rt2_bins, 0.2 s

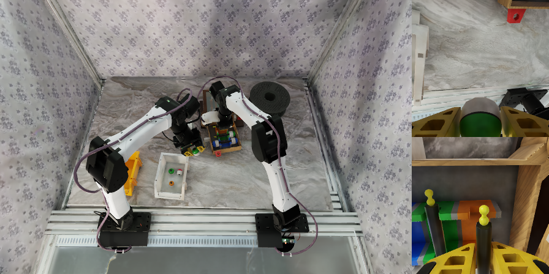R 422 -83 62, 7 5 -100, 98 20 8, 10. L 234 28 172, -22 -37 -90, 28 -91 31, 29. Camera -138 -15 952, 49 1 -87, 1 -100 0

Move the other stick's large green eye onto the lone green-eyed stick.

0 128 128 128 128 128 128 255 128 128 128 128 128 128 204
